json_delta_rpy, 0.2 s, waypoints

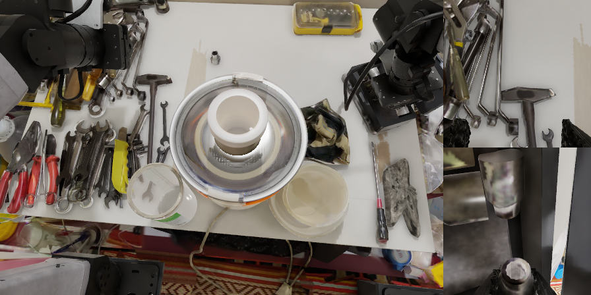R 401 -261 48, 3 -36 -93, 26 -90 36, 19. L 406 309 186, 62 -1 -78, 0 -100 0, 56. Camera 86 67 600, 32 7 -94, 9 -100 -4

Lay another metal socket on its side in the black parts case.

{"right": {"position": {"x": 1.9, "y": 5.1, "z": -18.1}, "rotation": {"roll": 1.6, "pitch": 0.2, "yaw": 0.0}, "grip": 0.13}, "left": {"position": {"x": 0.0, "y": -0.1, "z": 0.2}, "grip": 0.60}}
